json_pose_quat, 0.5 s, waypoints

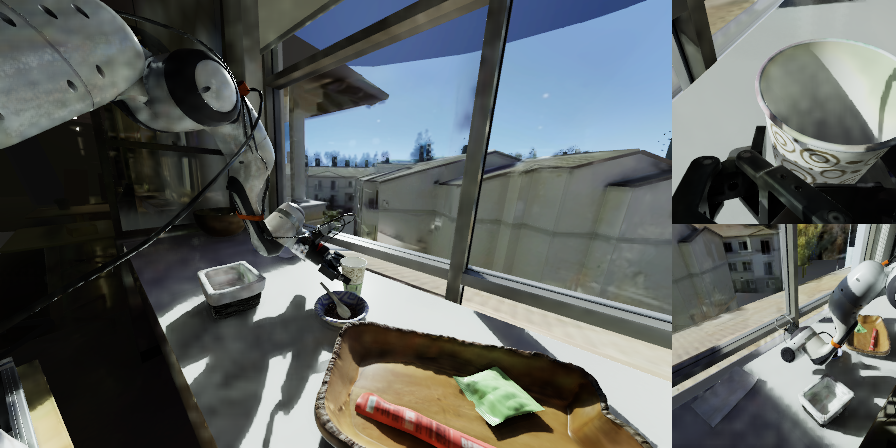R 684 -135 61, 19 -87 -46, -98 -22 1, 83. Camera 88 -410 388, 84 49 -22, 51 -86 2
{"arm": {"position": [0.684, -0.135, 0.061], "rotation": [0.327, 0.668, -0.533, 0.403], "gripper": 0.083}}

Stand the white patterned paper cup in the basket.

{"arm": {"position": [0.674, -0.137, 0.100], "rotation": [0.329, 0.675, -0.534, 0.388]}}
